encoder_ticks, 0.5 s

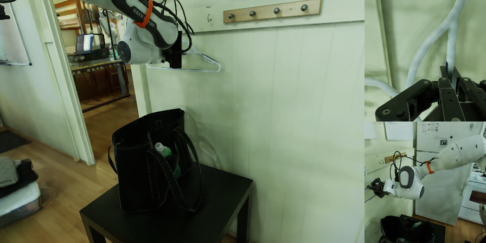R joints 18 52 -10 -66 -153 157 75, 919 172 105, 99 1 -12, -12 3 -99, 10. Camera 84 -424 197, 74 56 -38, 58 -81 -8
2252,2639,1939,1294,303,3836,2897,10

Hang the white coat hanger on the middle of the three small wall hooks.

2263,2622,1935,1239,294,3789,2916,0
